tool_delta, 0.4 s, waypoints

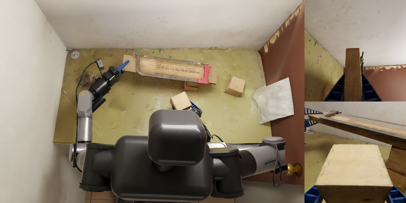R 144 1122 329, -39 26 88, 92 1 40, 80. L -131 1082 541, 67 4 74, 7 -100 -1, 21. Camera 1275, 0 96 30, 100 0 0

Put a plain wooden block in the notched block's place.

R502403625524501493460 L500500500500500500479
